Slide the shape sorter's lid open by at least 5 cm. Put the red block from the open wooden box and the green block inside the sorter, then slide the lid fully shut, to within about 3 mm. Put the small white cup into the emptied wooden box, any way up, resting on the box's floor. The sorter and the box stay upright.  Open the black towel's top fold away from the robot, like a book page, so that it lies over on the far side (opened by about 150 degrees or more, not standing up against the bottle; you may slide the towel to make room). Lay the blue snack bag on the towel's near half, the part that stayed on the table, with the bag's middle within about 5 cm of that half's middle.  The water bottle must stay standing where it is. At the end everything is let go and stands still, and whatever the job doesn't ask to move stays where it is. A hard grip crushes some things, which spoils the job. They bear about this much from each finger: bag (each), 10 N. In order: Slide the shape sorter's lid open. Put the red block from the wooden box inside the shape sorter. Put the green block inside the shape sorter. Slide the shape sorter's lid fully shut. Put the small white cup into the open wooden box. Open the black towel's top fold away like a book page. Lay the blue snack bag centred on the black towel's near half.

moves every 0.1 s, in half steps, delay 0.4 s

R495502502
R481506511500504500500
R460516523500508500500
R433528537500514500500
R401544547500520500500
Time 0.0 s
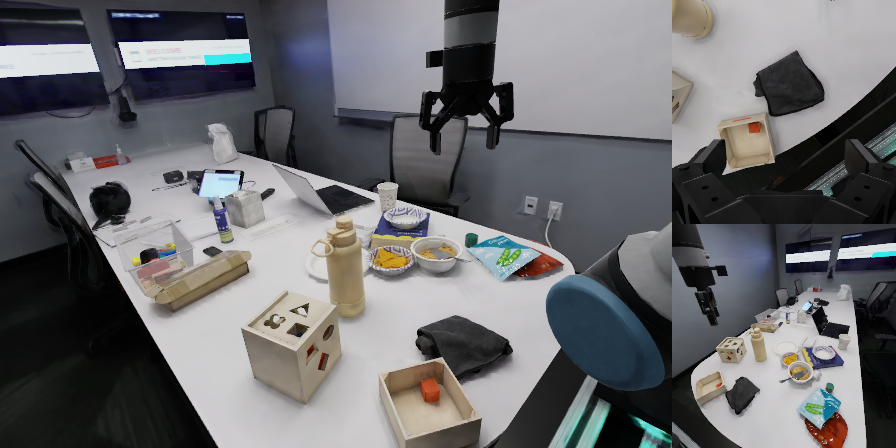C525 R546539393501600499600499502085

R371560554500526500500
R338580554500532500500
R310600547503536501500
R286622532503538501500
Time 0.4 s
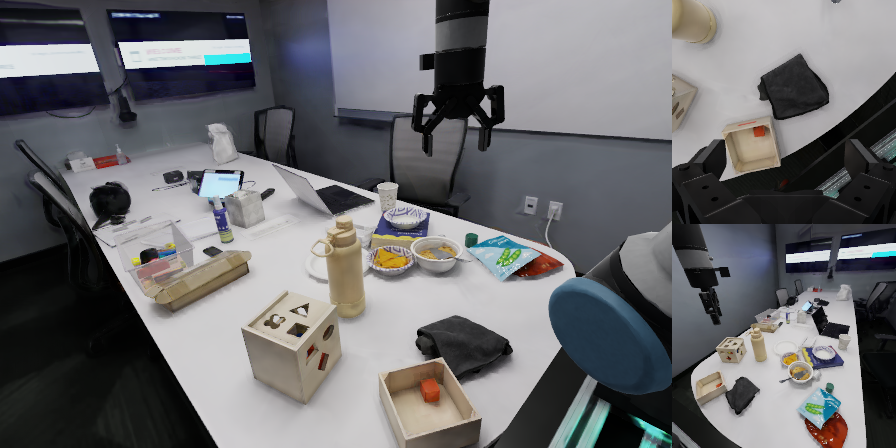C525 R542540396501600499600499499085

R268642511503540501500
R317616500500532500500
R311630481500532500500
R308644460500532500500
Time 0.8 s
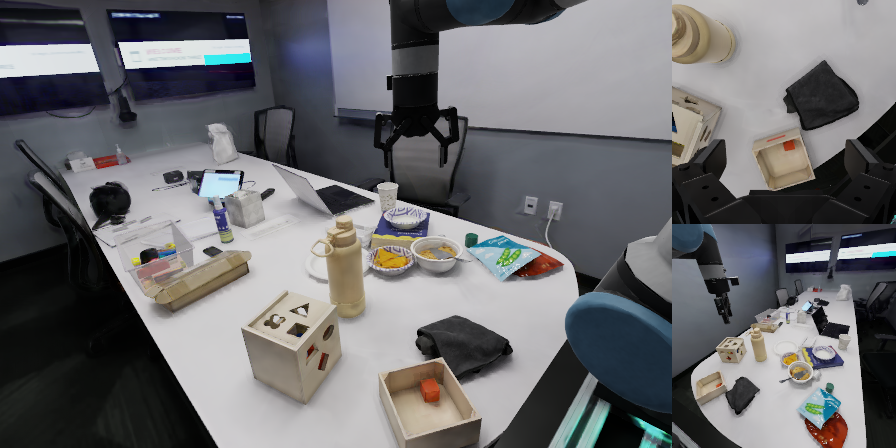C525 R524549403501600500599499487085

R296664439500534500500
R341634445500528500500
R342642429500528500500
R353644418498528501500
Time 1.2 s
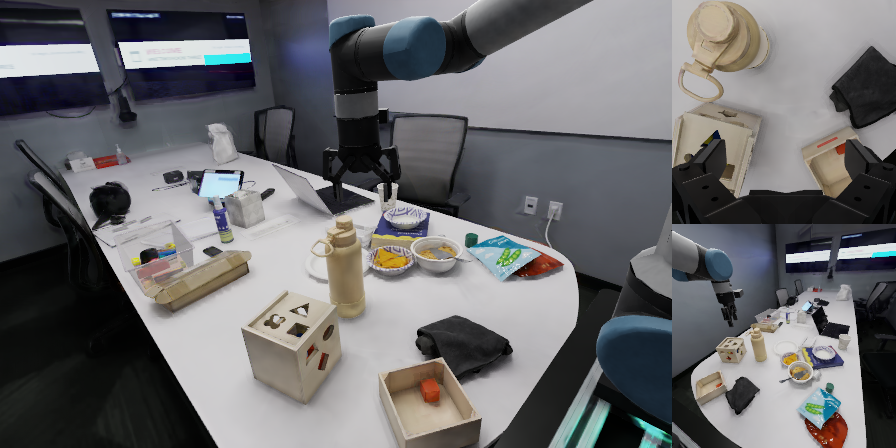C525 R500564404501600500596499472085

R357650407498528501500
R369646401498526501500
R392628408500522500500
R423598427500516500500
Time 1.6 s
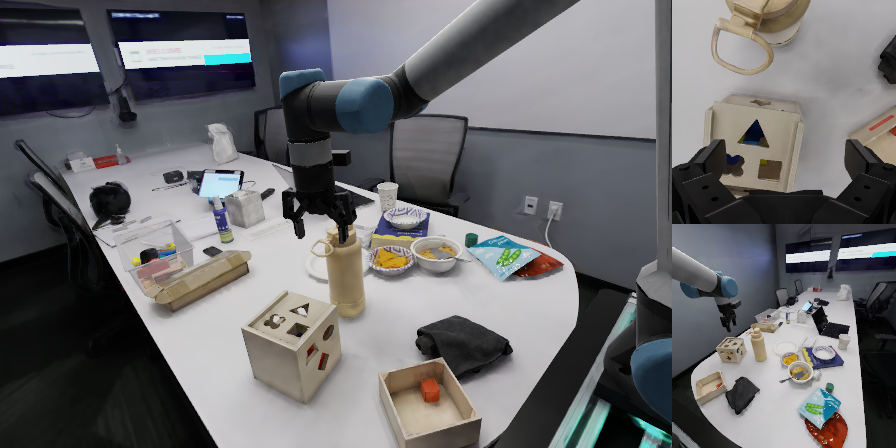C525 R478581398501600500592500460085

R451566450500510500500
R473540470
R486524484
R494514492
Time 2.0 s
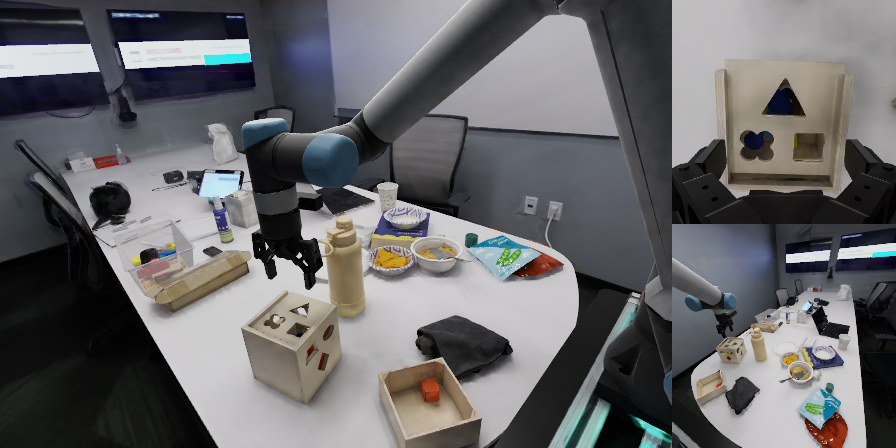C525 R462597387500600500587500450085

R498508495
R500506496
hold
hold
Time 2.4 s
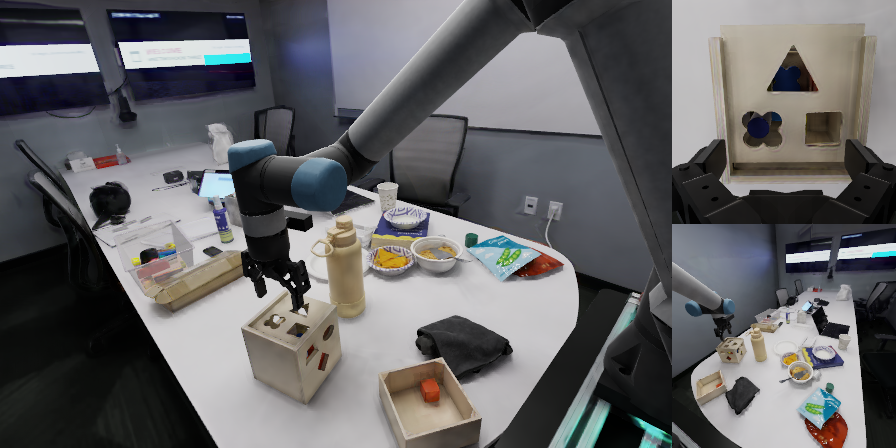C525 R458603383500600500585500448085

hold
hold
R504510500500500500460
R506522499500500500460
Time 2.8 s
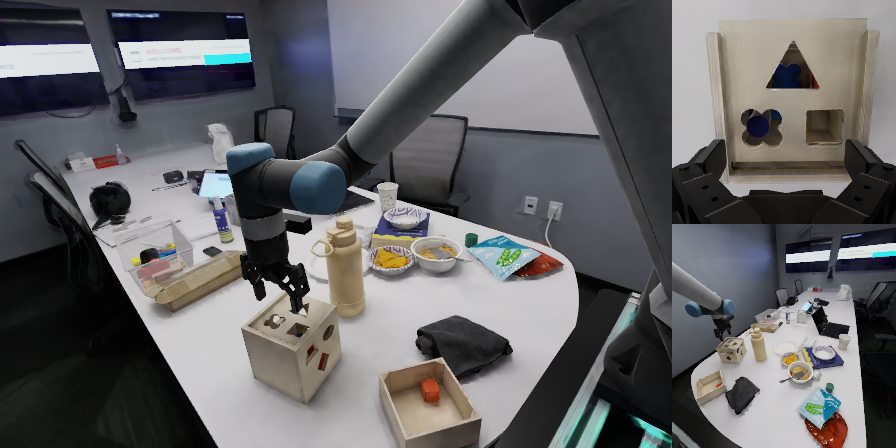C525 R457604382500600500585500447085

R508528499500500500460
R510536498
R510542498500498500466
R510540498500498500481
R508538499500498500493
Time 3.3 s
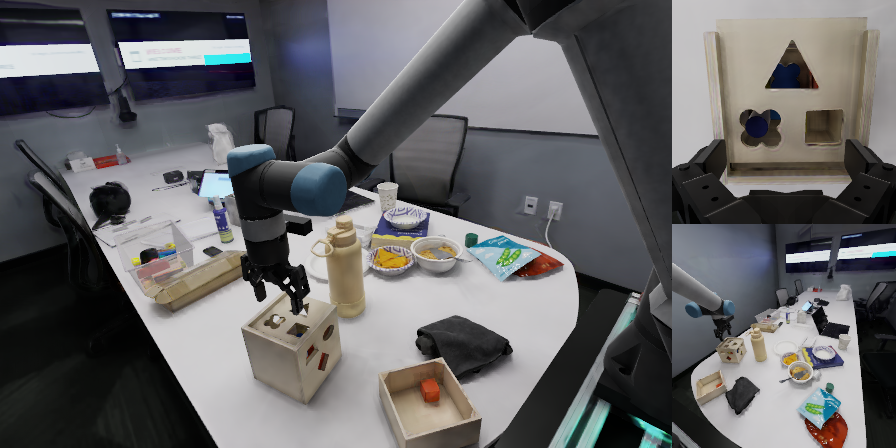C525 R458605382500600500585500447078

R506536499500500500493
R504534500
R503534501
R501526502
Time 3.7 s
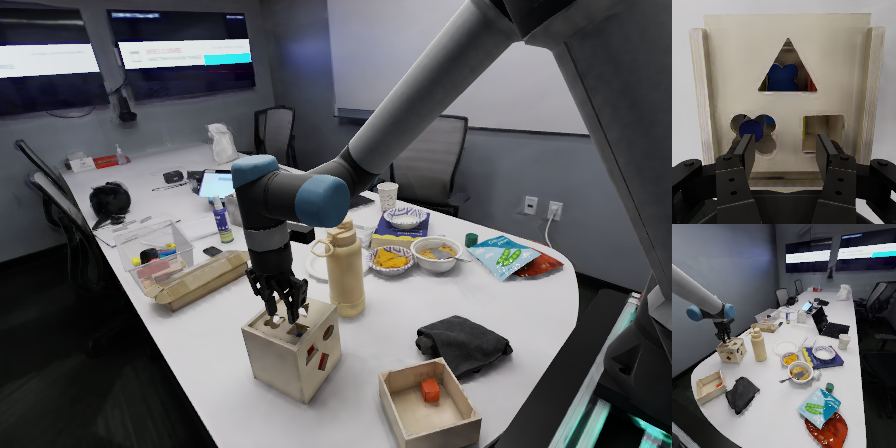C525 R459609381500600500585500448042

R502518504
R508510512
R514506522
R521502532
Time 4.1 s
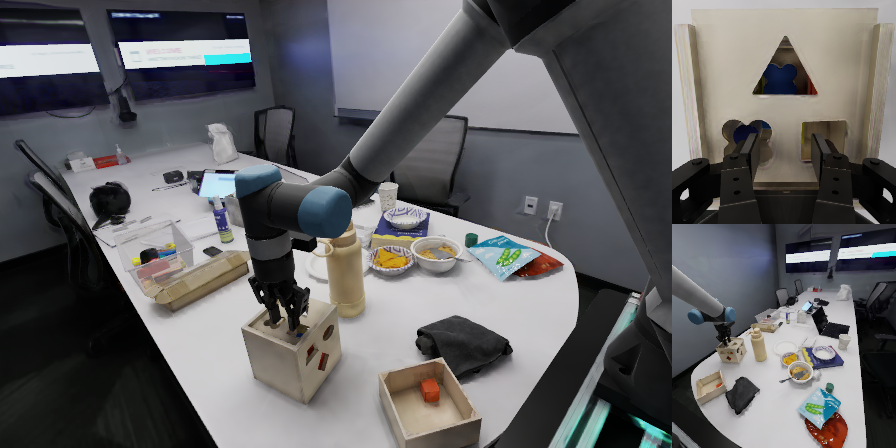C525 R459613381500600500585500448038

R525502539
R524500538
R523498540
R524496542
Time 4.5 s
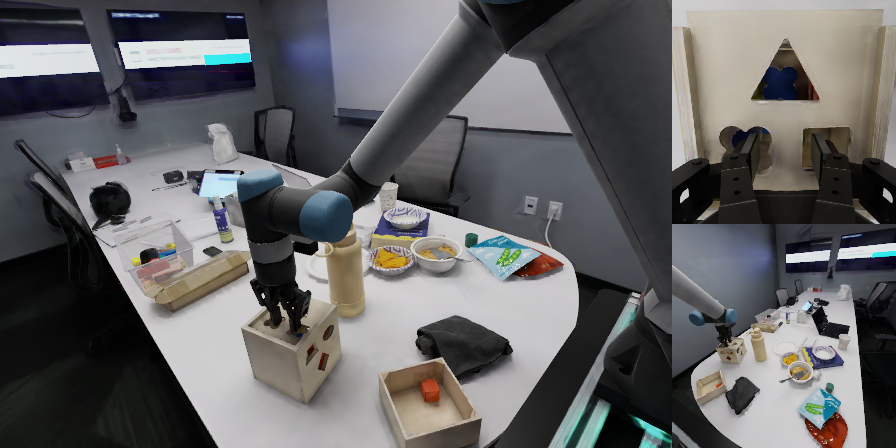C525 R460615382500600500585500448038

R524496544
R525494546
R524494542
R518494534
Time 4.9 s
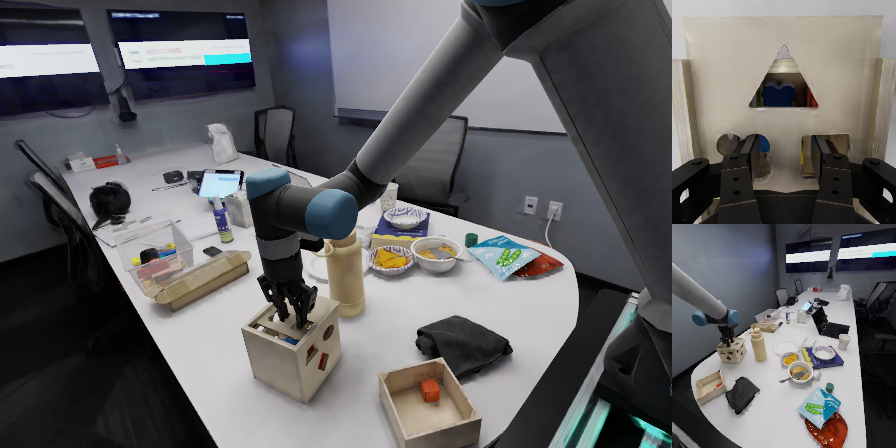C525 R462616386500600500585500448038

R514494526
R512494521
R508494518
R507494516
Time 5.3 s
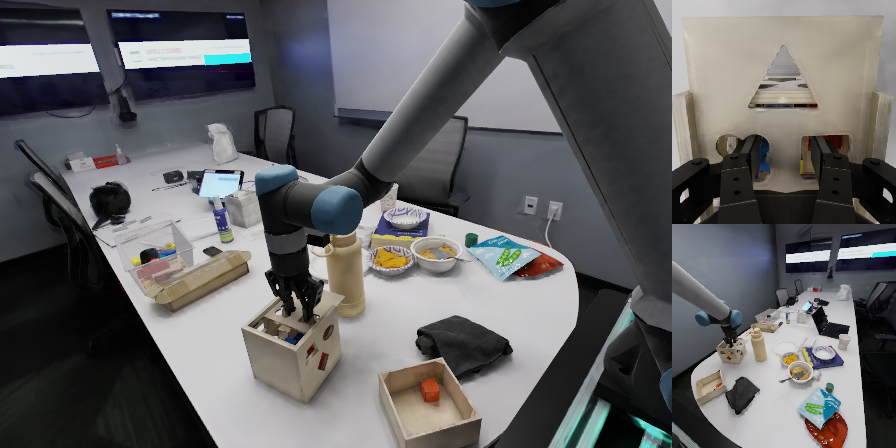C525 R465616391500600500585499448038

R507494515
R505492511
R504492509
R501480506
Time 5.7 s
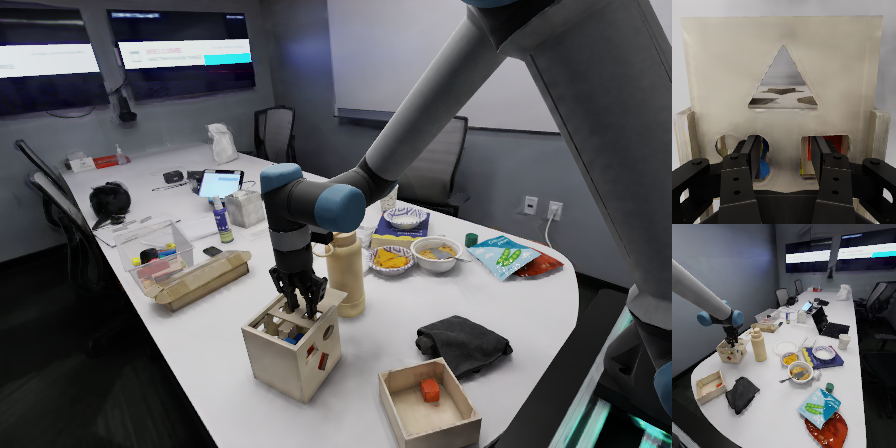C525 R467616393500600500585499448038

R500470504
R499458503
R499450503
R499456503
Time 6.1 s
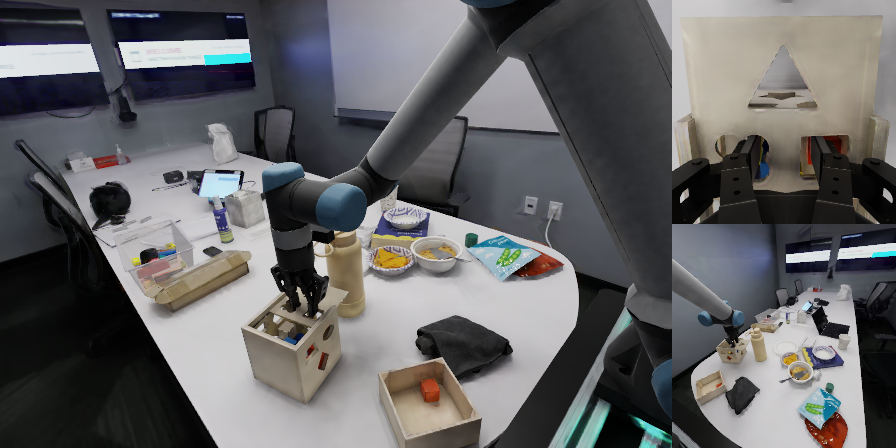C525 R467616394500600500585499448038

R499454503
R497452503
R497448503
R497458503
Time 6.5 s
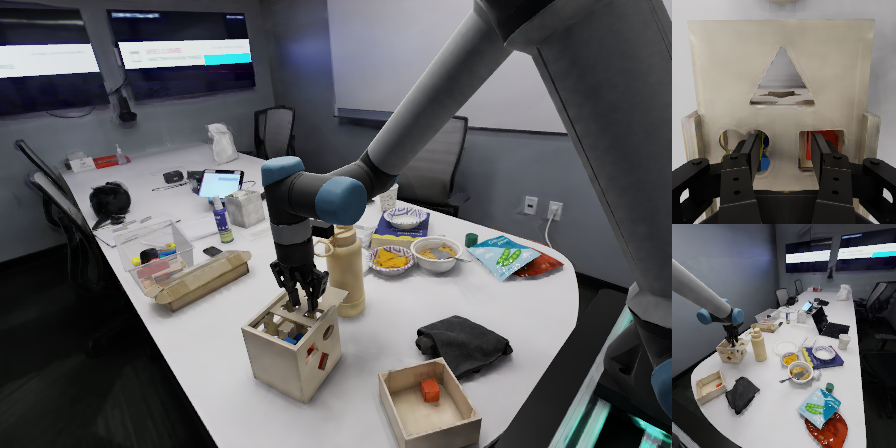C525 R467613394500600500585499448038

R499468503
R499478503
R499484503
R499488503
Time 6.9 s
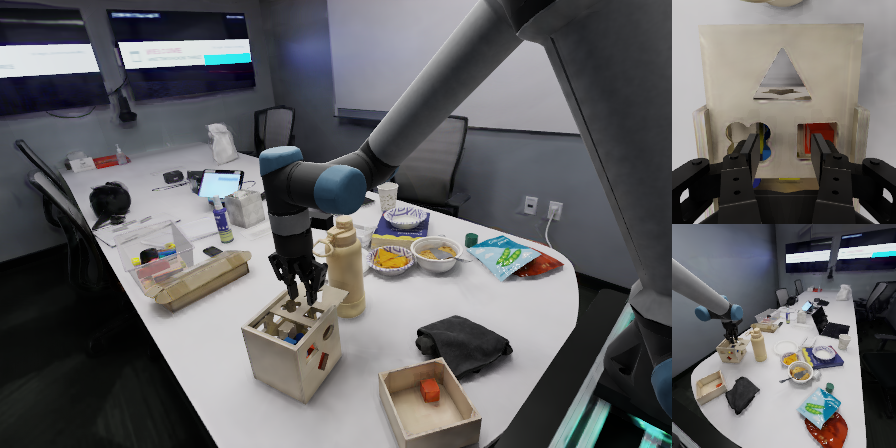C525 R467608394500600500585499448038

R497490503
R497492503
R499494503
hold
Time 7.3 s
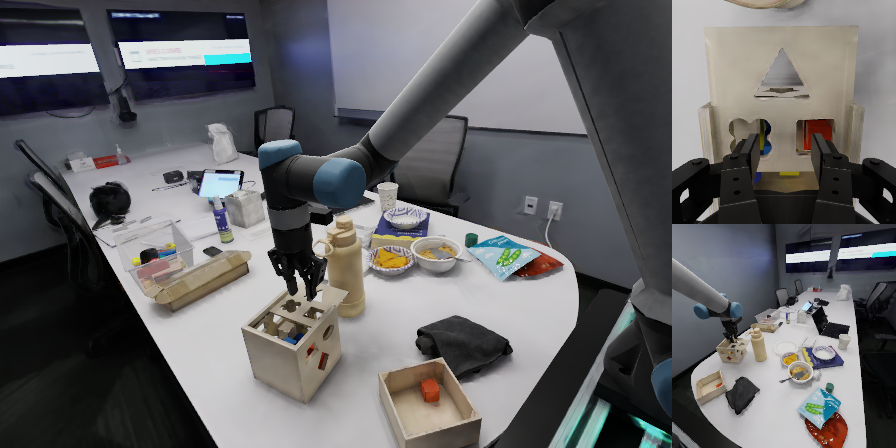C525 R467606394500600500585499448038

hold
hold
hold
hold
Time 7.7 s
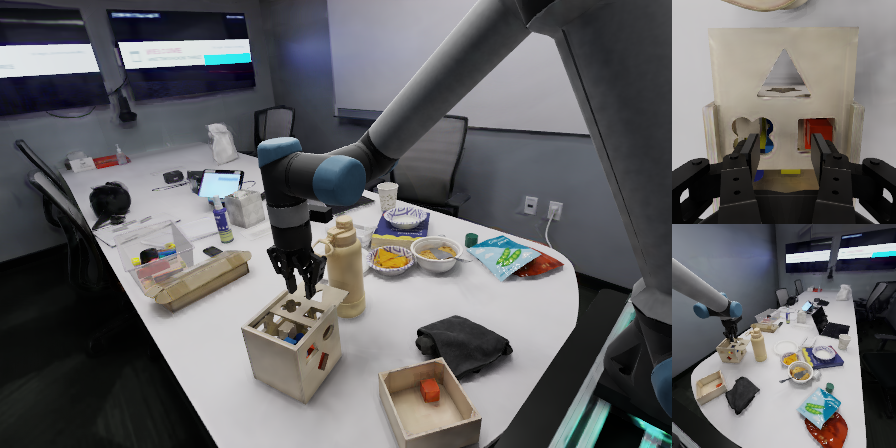C525 R467605394500600500585500448038

R533498481500492496500
R604488439499476489500
R676484398500462480500
R695484387500458480500
R658490408499466483500
R608496438499478489500
R561500466499488494500
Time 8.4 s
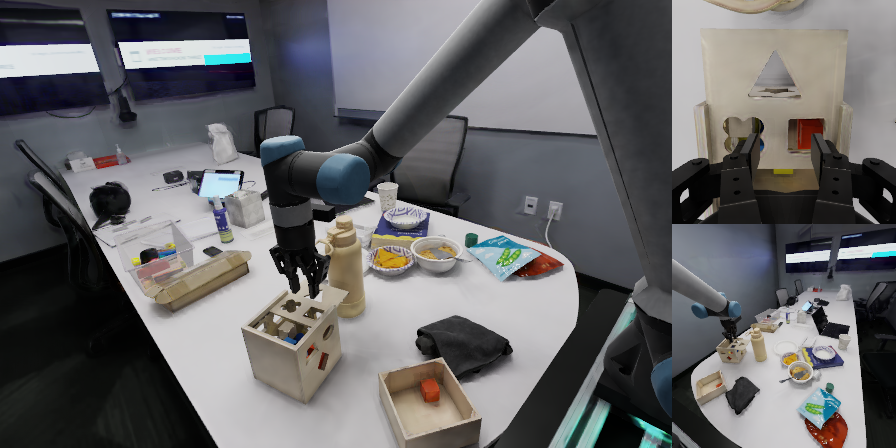C525 R471604392501600500587499451038

R531502481498494496500
R516502491
R506502495
R504502498
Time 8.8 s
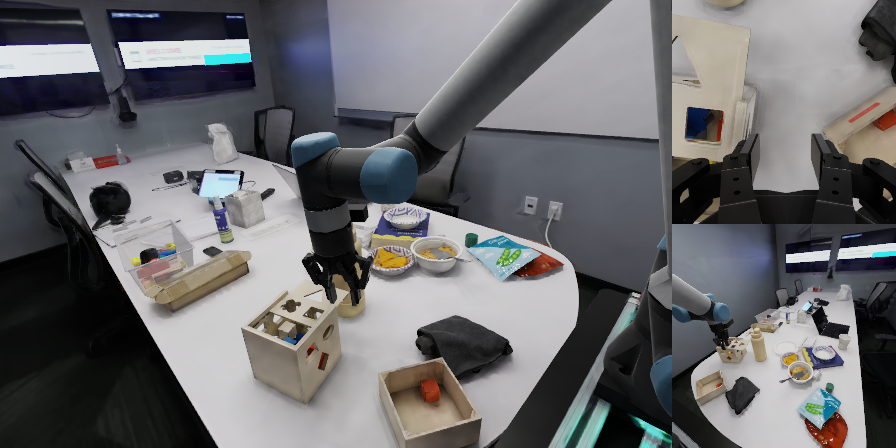C525 R491602381508600501593493464038

hold
hold
hold
R513516490500492496500
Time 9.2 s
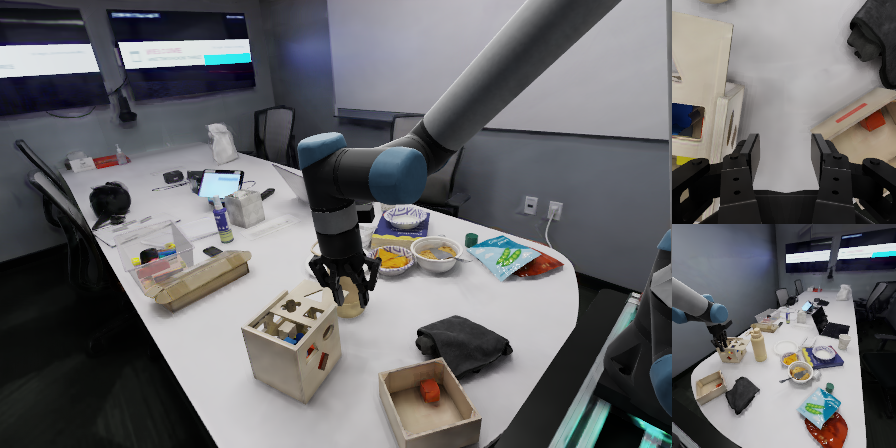C525 R493602379509600501594491466038

R549556462499472487500
R601600428496446476500
R649634397491424465500
R676640385488414459500
R660616398488424464500
R618580426492444473500
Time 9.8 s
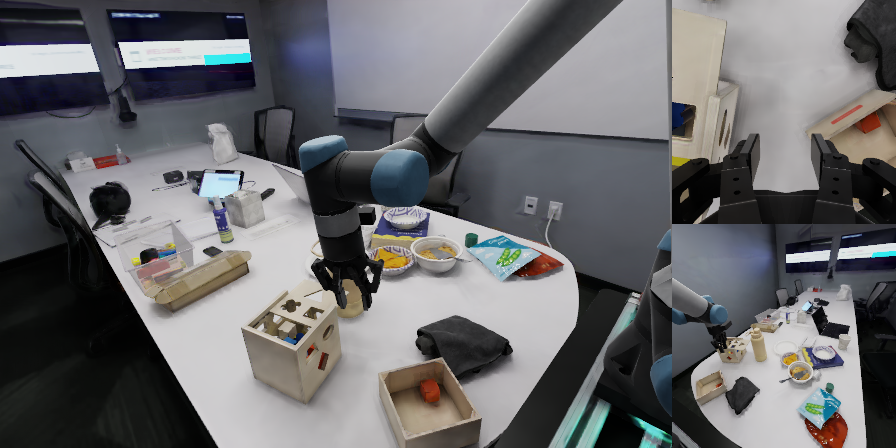C525 R496604378511599501595489470038

R573546453494466483500
R539524475496482491500
R518512487498492496500
R508508494
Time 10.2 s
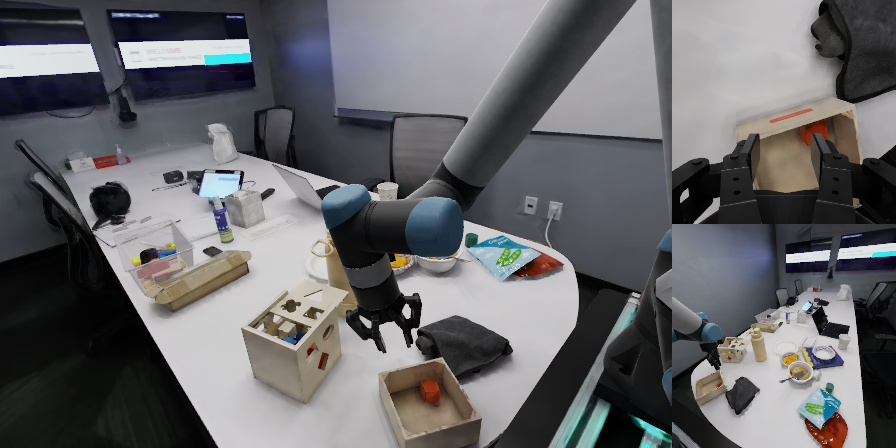C525 R514620366526597503597474501038

R503504497
R501504497
hold
hold
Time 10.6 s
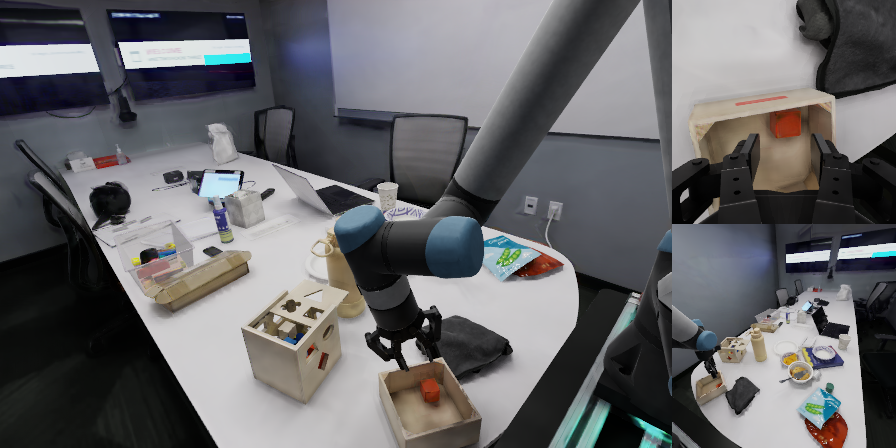C525 R521624362530595504595469512038

hold
hold
hold
R503518503500496496500
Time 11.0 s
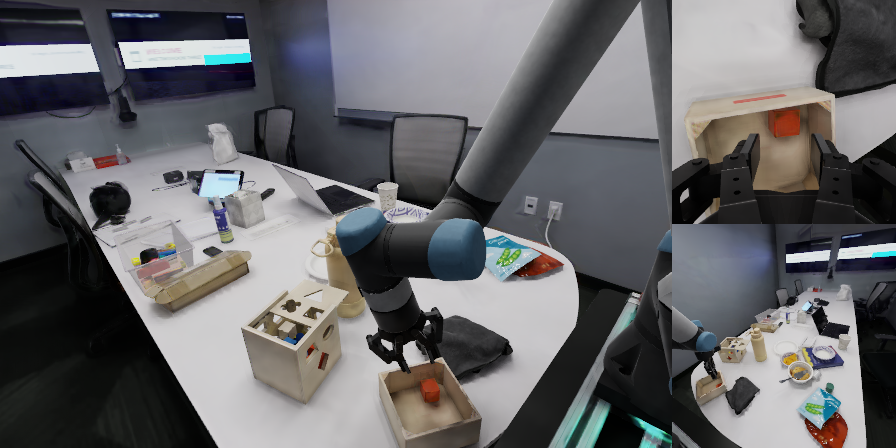C525 R521624361530595504594469512038

R514556502502488490500
R521576503501484488500
R519566502502484490500
R514548502501488493500
R509528500500494496500
R504514500
R502506499
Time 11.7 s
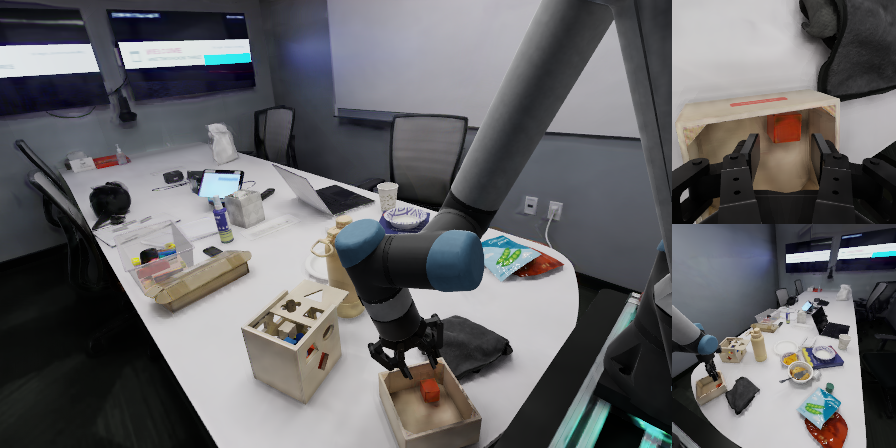C525 R522629361533594505593467515038

hold
hold
hold
hold
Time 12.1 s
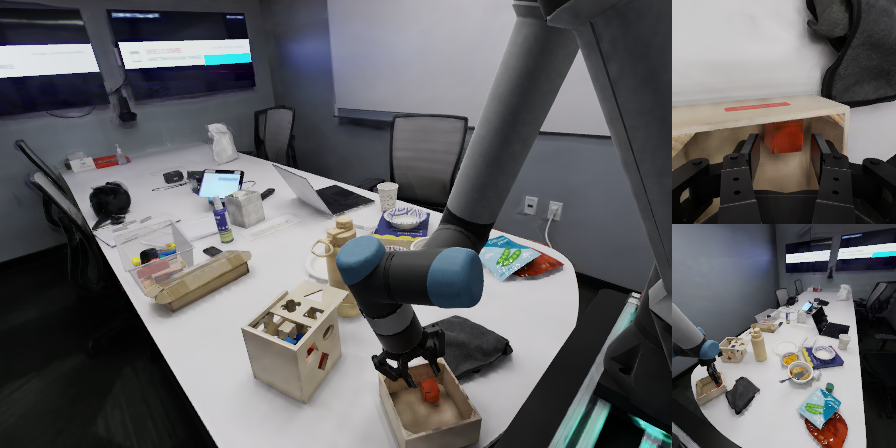C525 R524634361535593507592464518038

hold
R503510503
R508522503
R512532503
R514534502
R514532502
R514528502
R514526502
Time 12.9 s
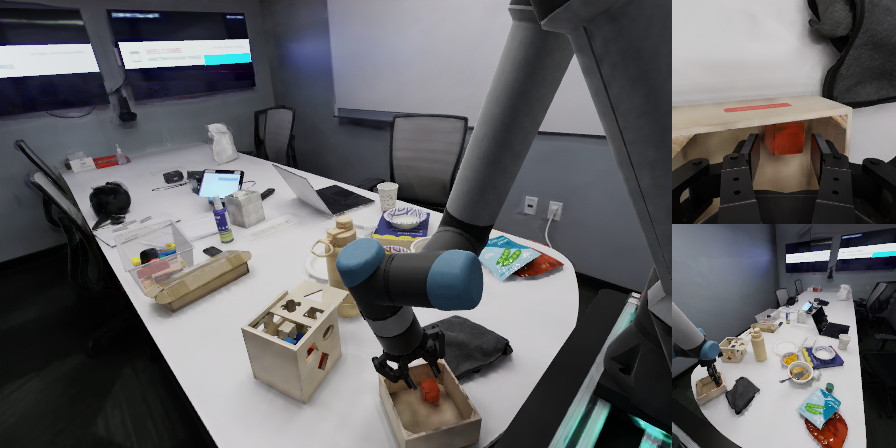C525 R524635362535593507591464519038

R510520502
R507514501
R499508498498500514500
R492504497495500527500
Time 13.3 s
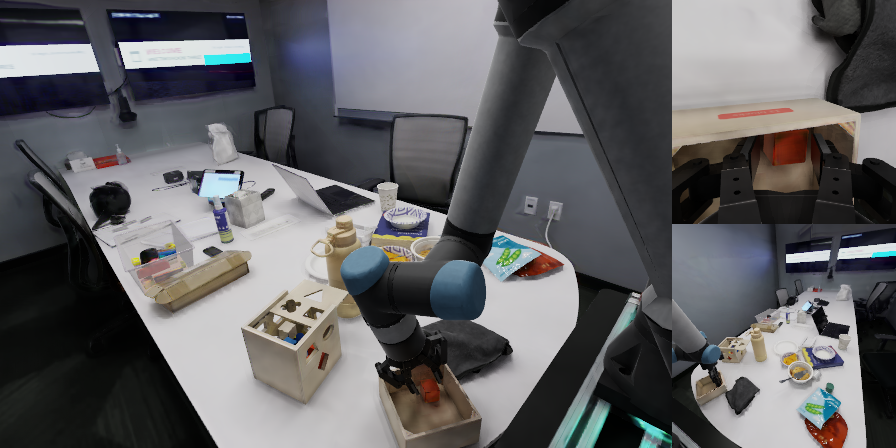C525 R525639362535593507591464519038

R485502496492500541500
R478502495489500549500
R474500496489500553500
R472498495490500555500
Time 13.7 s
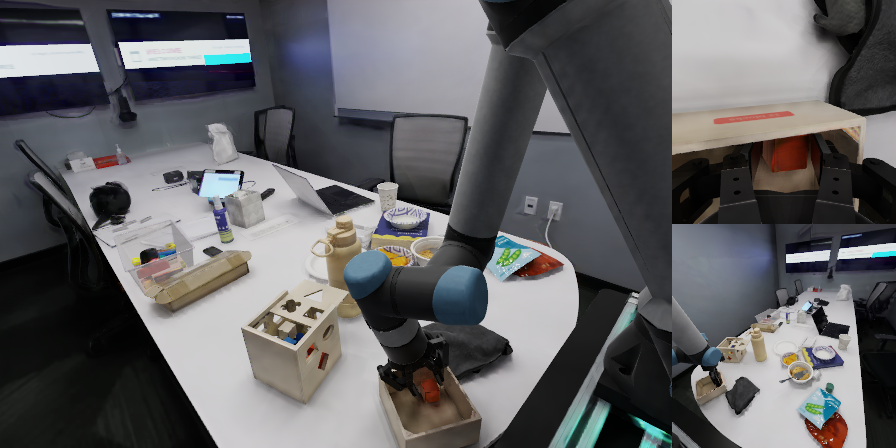C525 R526641362534594507592466519038

R479498497493500543481
R488498497494500529481
R495498498497500517481
R497498499497500508490
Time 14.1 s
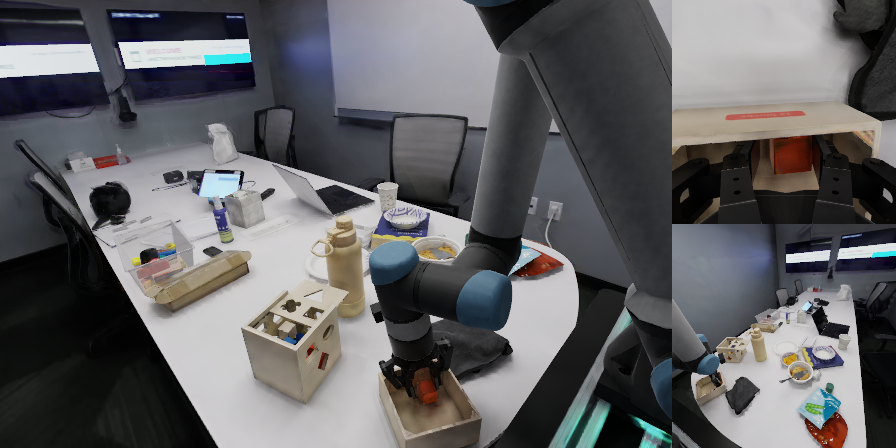C525 R523641361516599503597484520038

R499498498500500504493
R501500497499502503493
R502500499500502500493
hold
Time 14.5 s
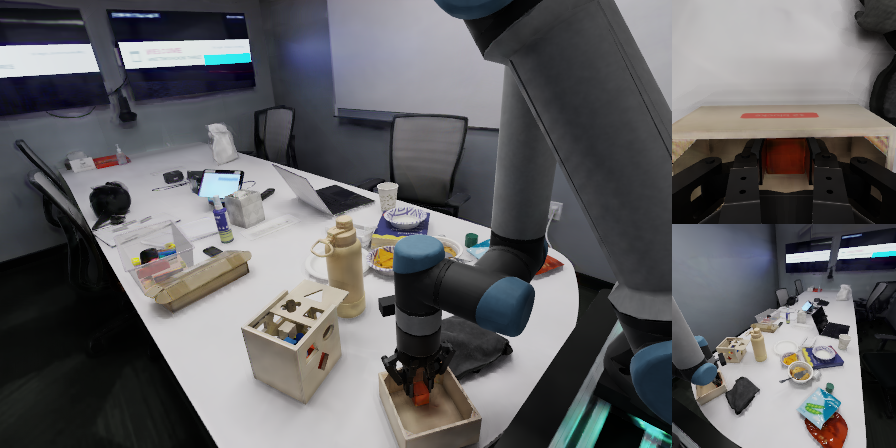C525 R521641361501600500598499521026

hold
hold
hold
R500488500
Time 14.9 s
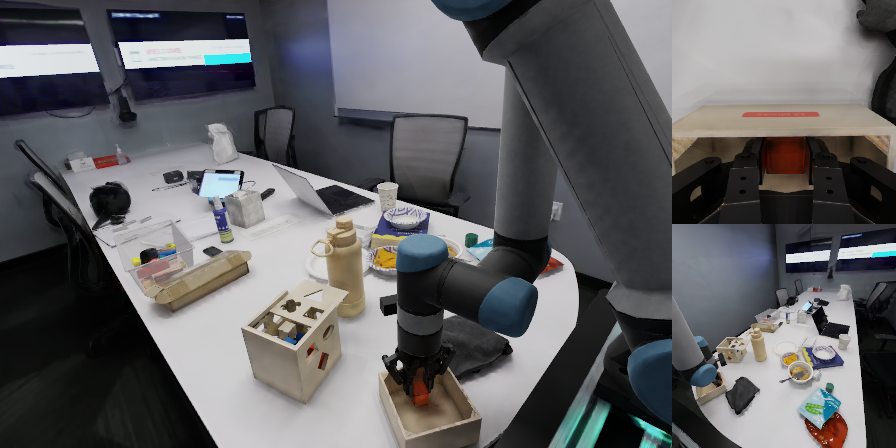C525 R521641361500600500598500520027

R498476501
R498464501
R498456501
R498452501
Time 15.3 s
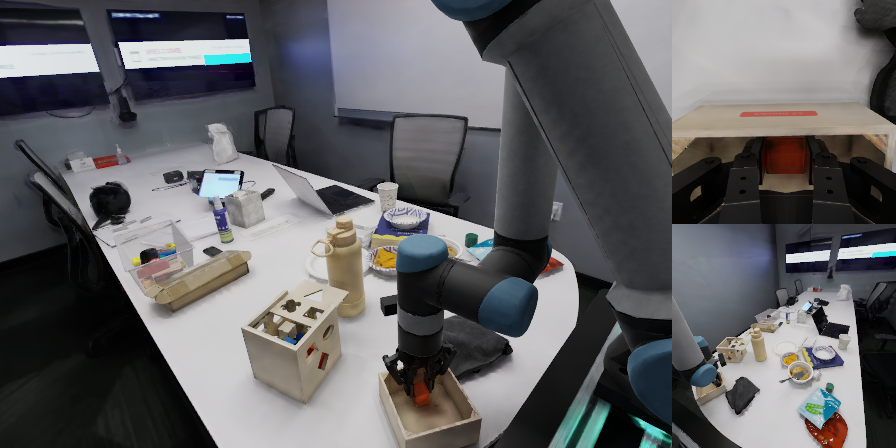C525 R522641361500600500598500520027

R498450501
R497448499
R499448498
R499448498
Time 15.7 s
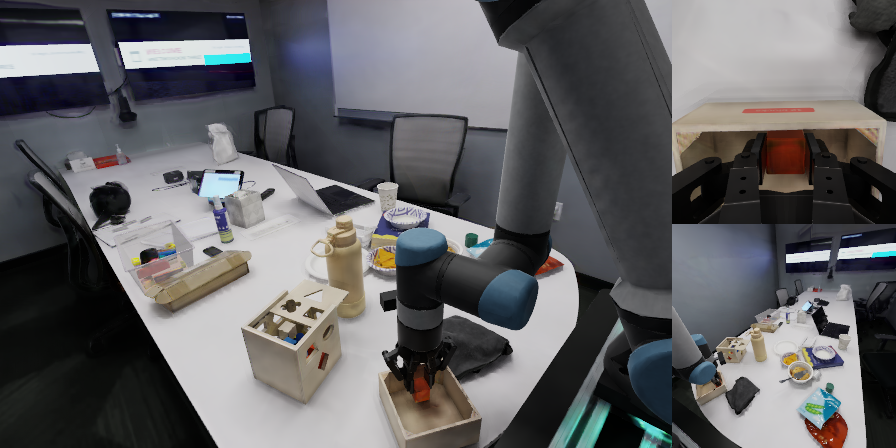C525 R522638361501600500598499520027

R500452500
R500452500
R498452501
R498450501
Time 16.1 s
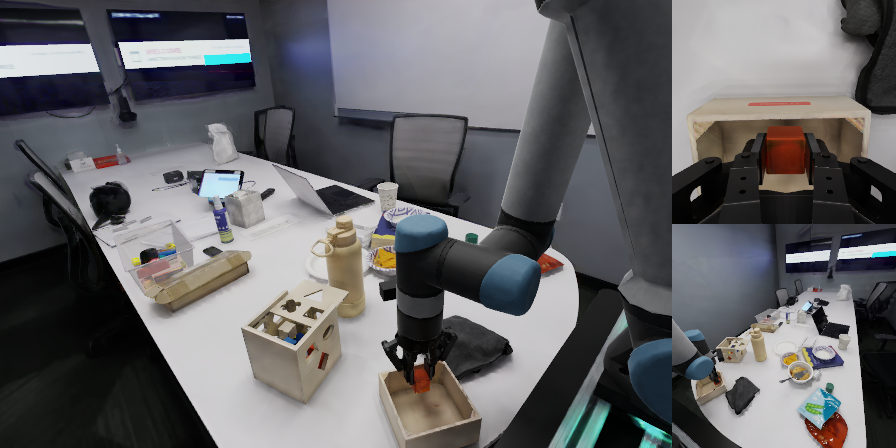C525 R521632361501600500598499520027

R496450502
R496454502
R496452502
R496452502
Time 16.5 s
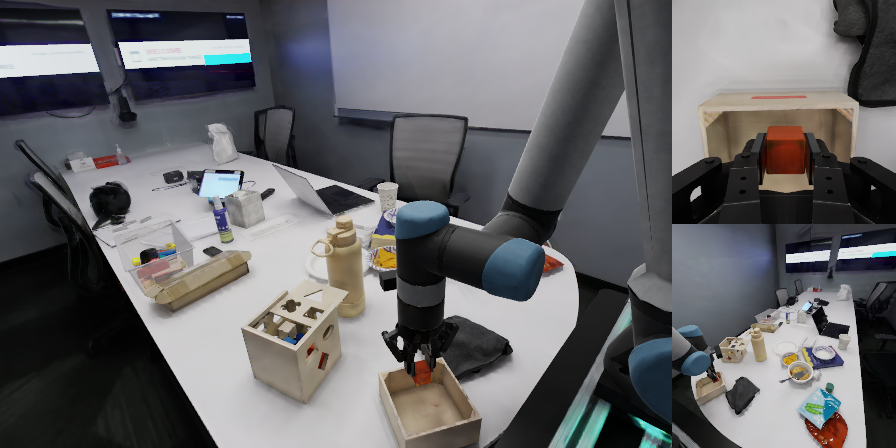C525 R522626361501600500598499520027

R496450502
R498448501
R498452501
R498452501
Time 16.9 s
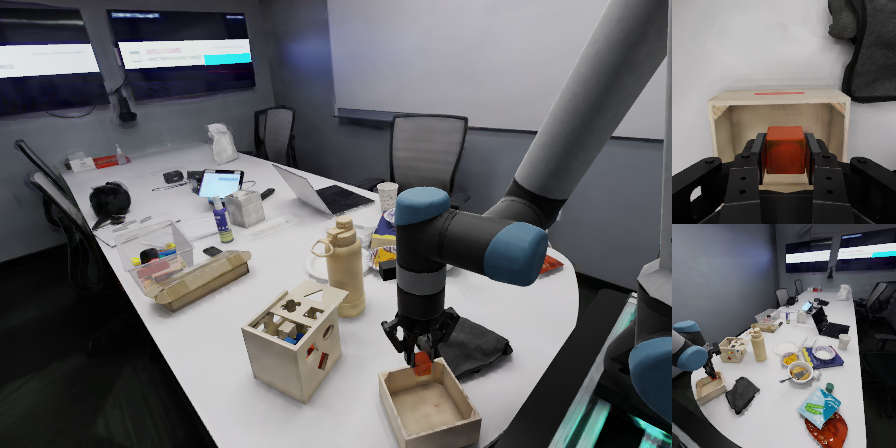C525 R522621361501600500598499520027

R496452502
R496450502
R496448502
R496452502
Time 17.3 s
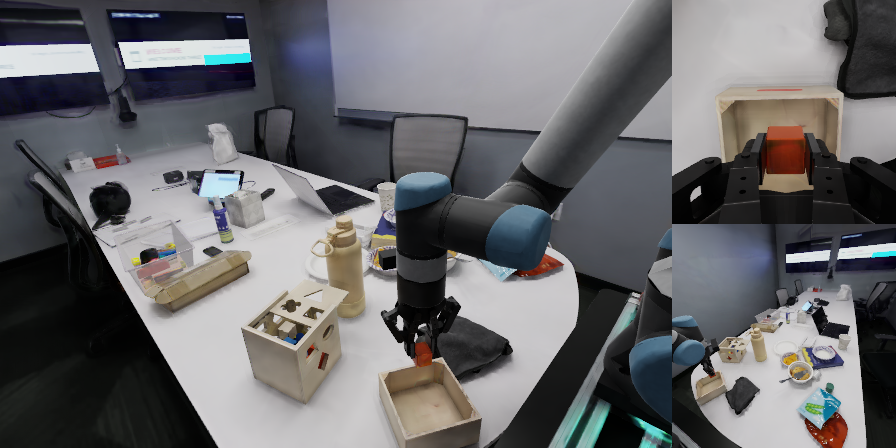C525 R522615361501600500598499520027

R496464502
R498476501
R498486501
R498492501
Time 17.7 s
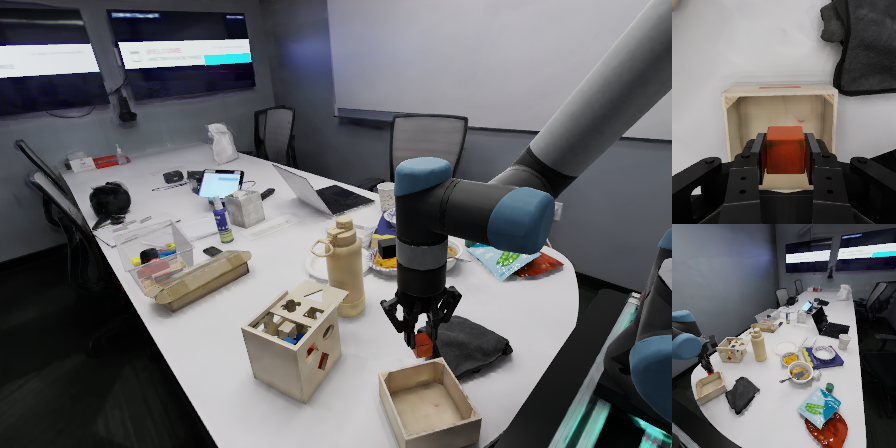C525 R522610361501600500598499520027

R496494502
R496496502
R496496502
hold
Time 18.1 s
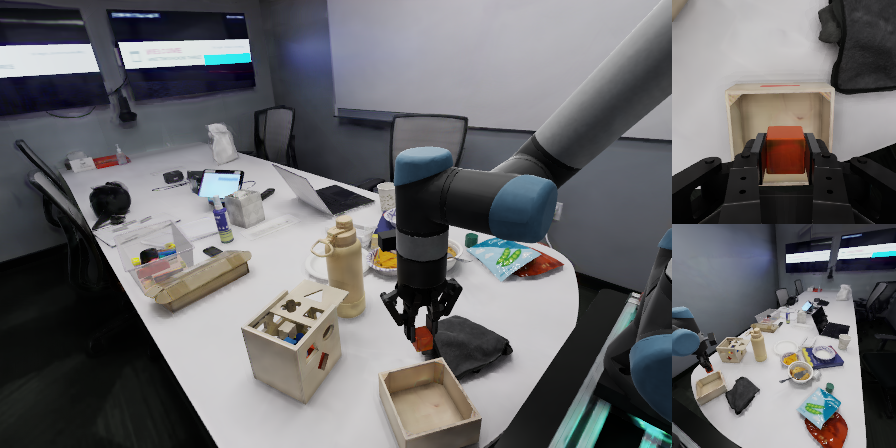C525 R522607361501600500598499520027

hold
hold
hold
hold
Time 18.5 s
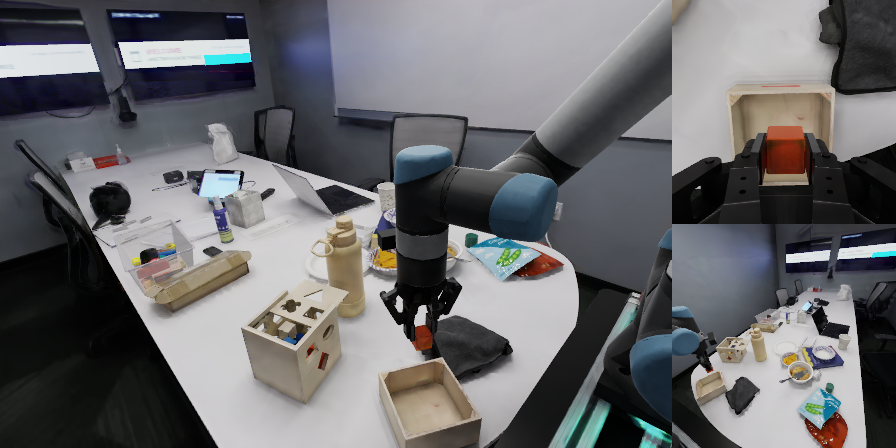C525 R521606361501600500598499520027

R495500502
R477494513498508501490
R450488525498518501490
R417482540496530500490
R383476551494540501490
R352474561493550499490
R327474564493558499490
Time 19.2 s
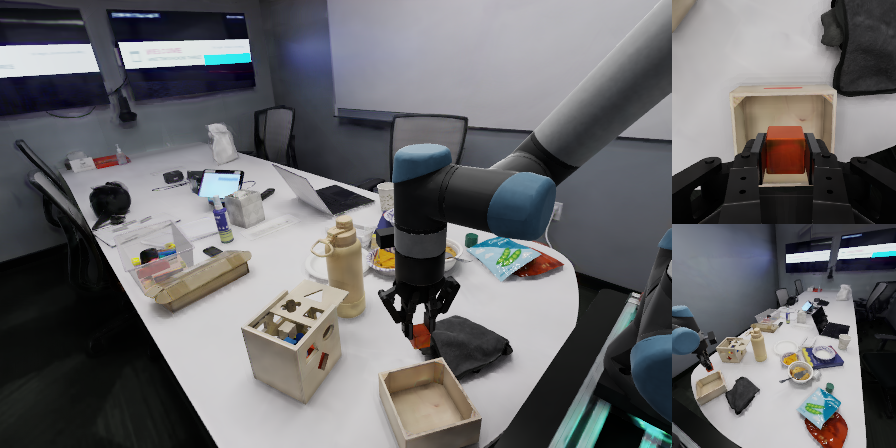C525 R520606362500600500598500519027

R309476563492564497490
R298482559492568497490
R296488549491568495490
R301494540491566495490
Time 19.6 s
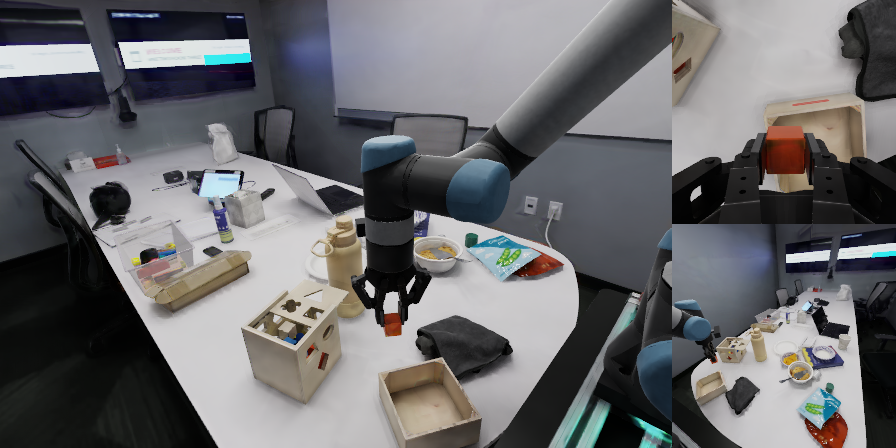C525 R508603367500600498600500504026

R314500530491562495490
R335504520493556494490
R363508512493546494490
R400508506496534495490
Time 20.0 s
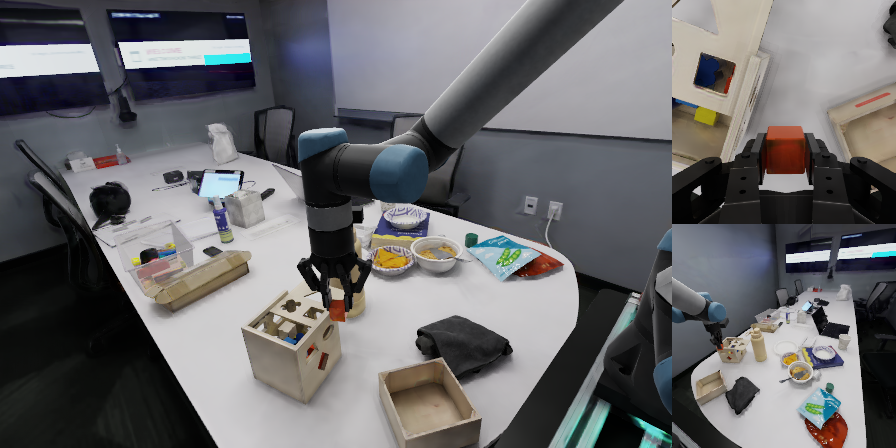C525 R484599375500600496597499477026

R435508503497522497490
R463508501497514497490
R482508499497508499490
R493508499
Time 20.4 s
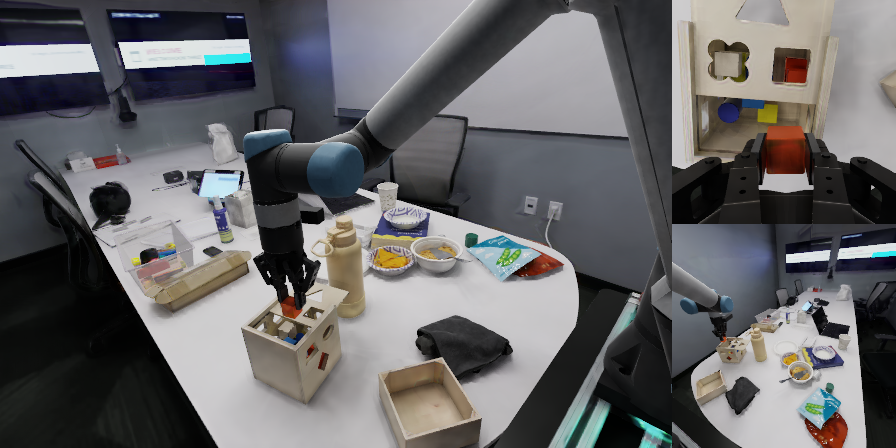C525 R463599378500600493589496455027

R497506499
R499506498
R499506498
R500504500
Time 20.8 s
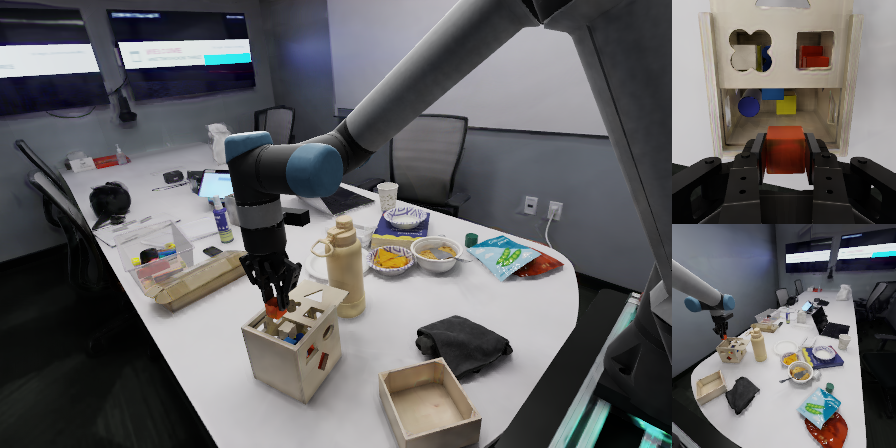C525 R457599379501600492586495449027

hold
hold
hold
hold
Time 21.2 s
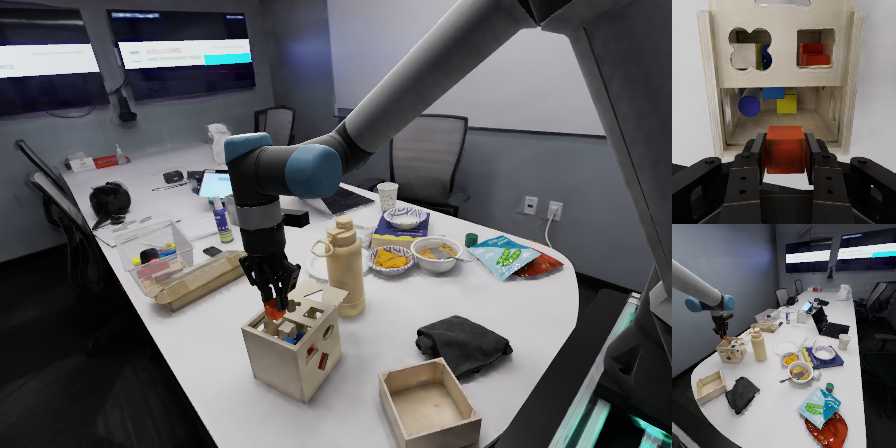C525 R457600378501600491585495448027

hold
R502510499
R502522499
R502526499
R501536497
R503542497
R503546497
R502550495
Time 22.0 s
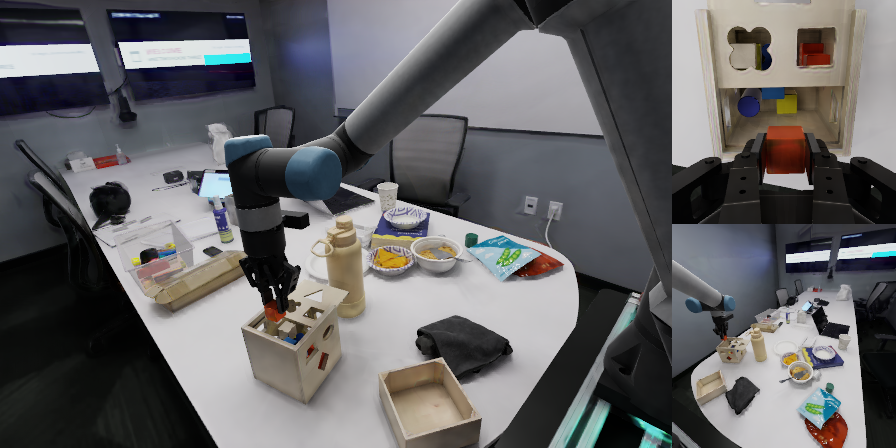C525 R457601378501600491585495448027

R502542495
R502544495
R501544493
R503548492
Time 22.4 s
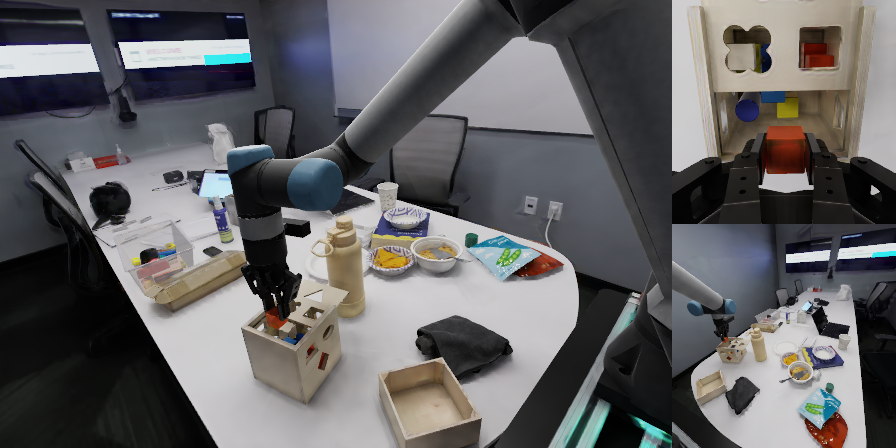C525 R457605378500600491585495448027

R503550492
R503544492
R502544495
R502546495
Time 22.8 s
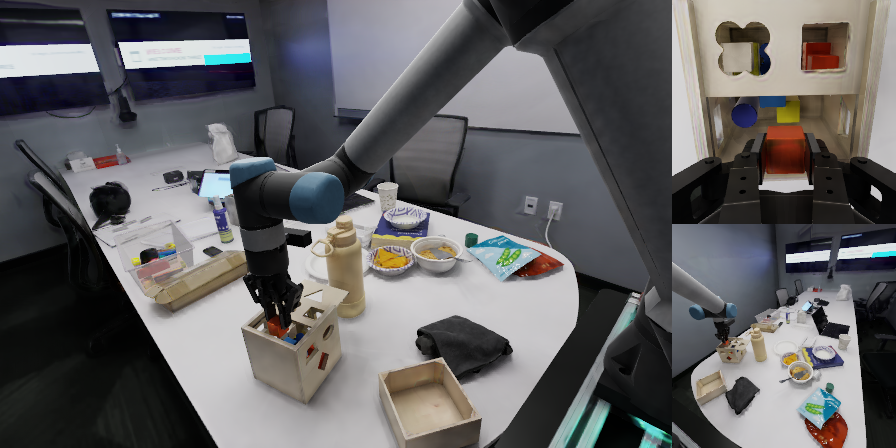C525 R457610378500600491585495448027

R501548493
R503550492
R503544492
R504540494
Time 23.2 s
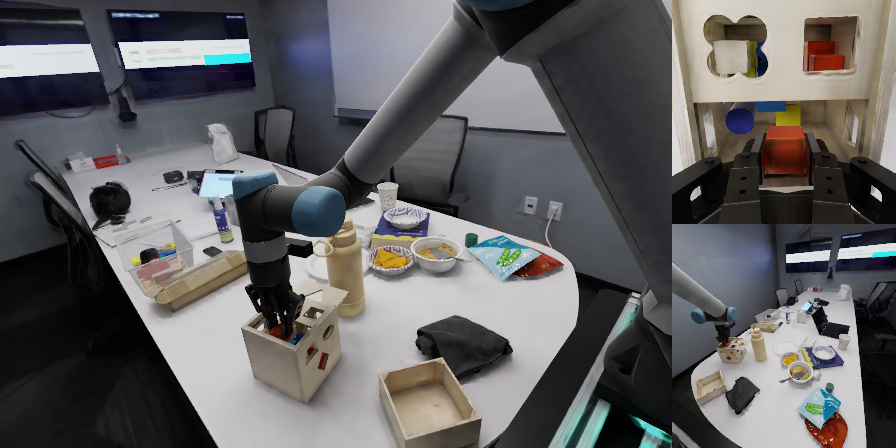C525 R457616378500600491585495448027

R502536495
R502536495
R502536495
R502528495
